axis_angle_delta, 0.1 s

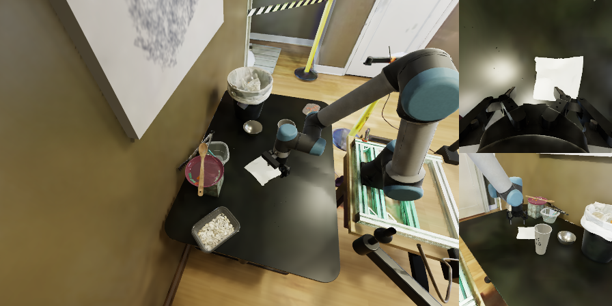R 482 110 86, 0 0 -100, 82 -57 0, 85. Camera 515 747 985, 20 -59 -79, -95 -32 -1

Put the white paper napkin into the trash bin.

position: 0.1 -0.2 -6.3; rotation: -0.05 0.99 -0.15 0.2
